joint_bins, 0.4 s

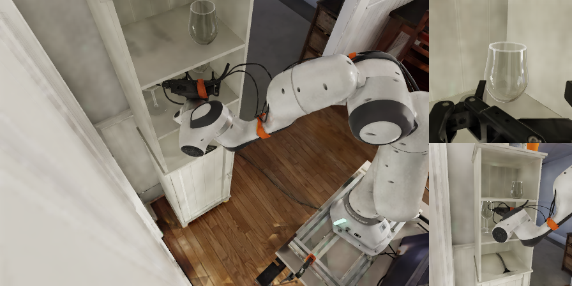R joints 30 19 6 -110 -98 100 -49, 678 179 712, 75 -66 -6, -66 -75 1, 88. Camera 79 605 1396, 41 -34 -85, -63 -77 0

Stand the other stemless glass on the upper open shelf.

121 136 134 140 128 125 124 255
